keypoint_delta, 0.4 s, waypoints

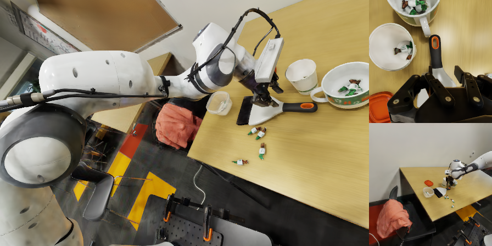R -59 537 440, 20 97 -14, -54 -1 -84, 51. Camera 636, -54 59 61, 74 67 0

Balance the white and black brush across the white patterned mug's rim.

R494524508506497497517498501
